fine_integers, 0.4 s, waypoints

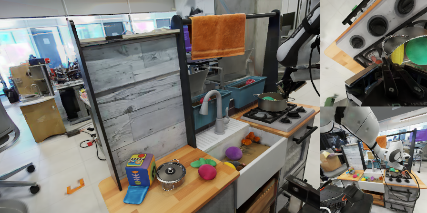R 672 -472 214, 27 -18 -95, 55 83 0, 8. Camera 245 434 538, 85 -41 -33, -48 -86 -14
67234,-47167,21447,8126,26995,-1313,762

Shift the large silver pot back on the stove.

68245,-47805,19788,7545,27015,-1242,20
